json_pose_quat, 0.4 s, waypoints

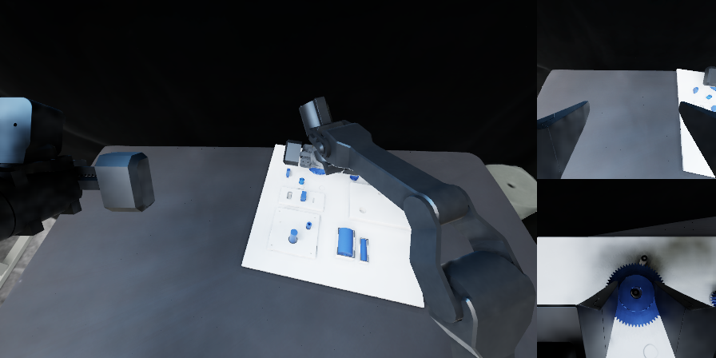R 569 -113 47, 55 -12 -82, -21 -98 0, 30. L 354 241 294, 80 -3 -60, -3 -100 1, 86. Camera 157 14 537, 58 2 -81, 1 -100 -2
{"right": {"position": [0.569, -0.113, 0.047], "rotation": [0.031, 0.950, -0.100, 0.295], "gripper": 0.030}, "left": {"position": [0.354, 0.241, 0.294], "rotation": [0.011, 0.894, -0.009, 0.447], "gripper": 0.086}}

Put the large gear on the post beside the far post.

{"right": {"position": [0.569, -0.114, 0.041], "rotation": [0.028, 0.950, -0.099, 0.295], "gripper": 0.025}, "left": {"rotation": [0.011, 0.895, -0.009, 0.447]}}
